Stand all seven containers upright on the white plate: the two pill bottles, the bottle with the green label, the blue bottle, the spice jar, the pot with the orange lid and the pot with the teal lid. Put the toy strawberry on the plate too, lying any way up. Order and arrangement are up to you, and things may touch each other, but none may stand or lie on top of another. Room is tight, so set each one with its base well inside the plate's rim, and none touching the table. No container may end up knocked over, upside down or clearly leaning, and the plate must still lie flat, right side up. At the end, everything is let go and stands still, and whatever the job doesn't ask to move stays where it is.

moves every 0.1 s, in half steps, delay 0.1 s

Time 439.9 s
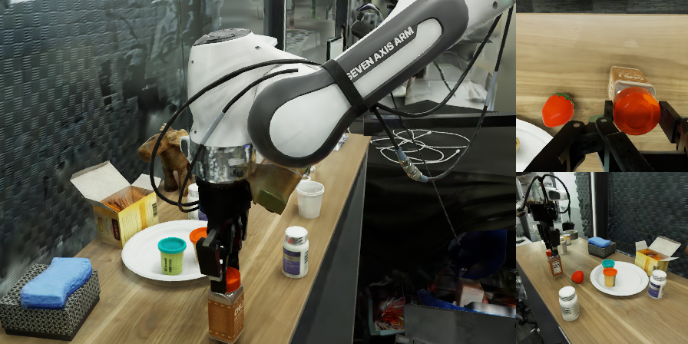C524 R486613419498600500469500405043e600508413

R456366604500496496490
R444396629500492496490
R435424642499490493490
R425456648498490492490
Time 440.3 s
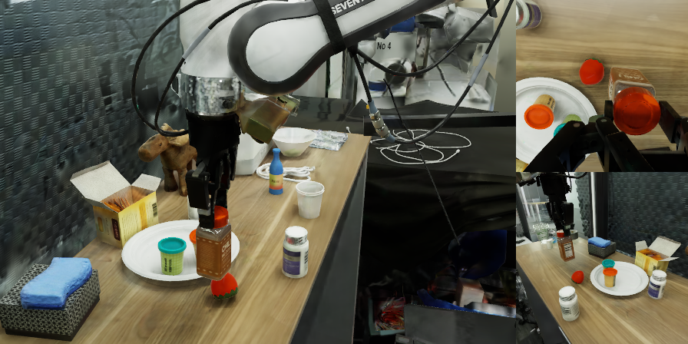C524 R481596436496600501471500404043e599508416

R418476651498488492490
R414490651498488492490
R411498652498488492490
R417516637496490491490
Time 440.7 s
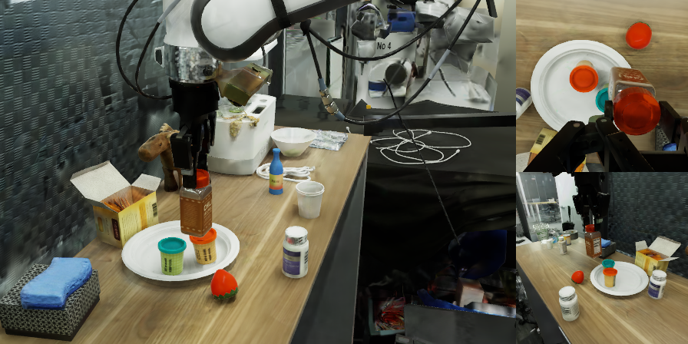C524 R471594460497600502476501403043e587512422

R422530624496490491490
R440542583495494493490
R455546548494496494490
R469528515496496495490
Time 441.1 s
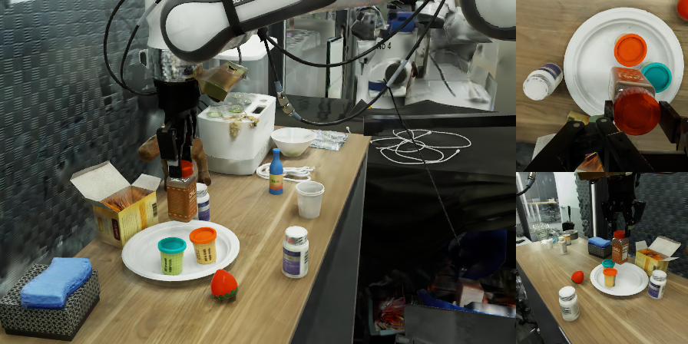C524 R464601477499600502479502402043e576517429

R476506498
R482490492
R484484491
R487484490
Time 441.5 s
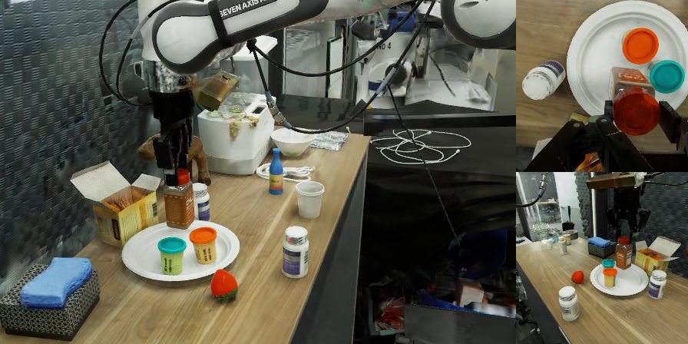C524 R462604478500600502480502402043e572520430

R488488489
R492490489
R494496490
R498500492
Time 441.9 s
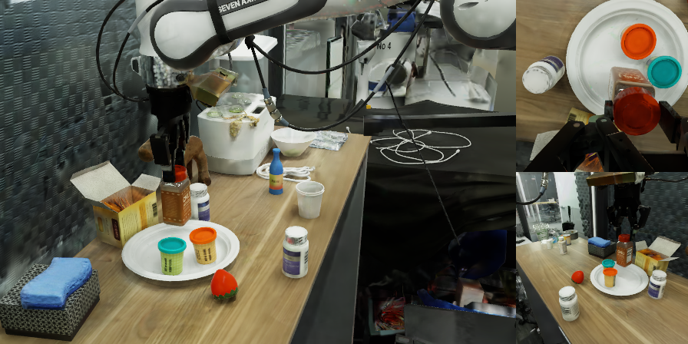C524 R461602478500600502481501402043e572520430

R497502496
hold
hold
hold
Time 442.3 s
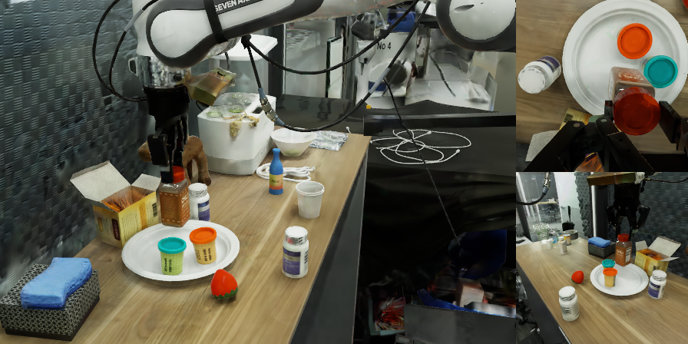C524 R460602477500600500481500402043e571520431

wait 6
R502518501
R499540502500496500490
R501564498
R501584494499496502490
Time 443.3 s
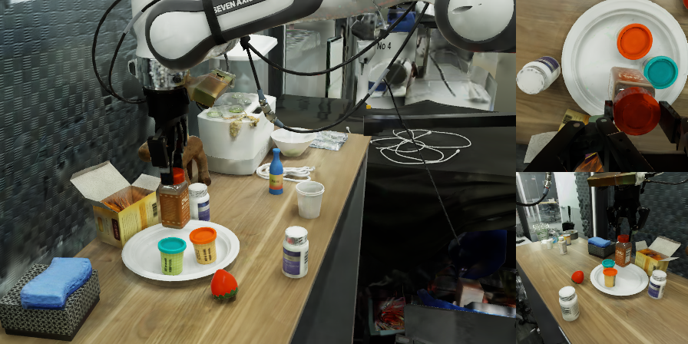C524 R461605477502600500482500402043e570521431

R500582491
R501572489
R505552487
R508538486
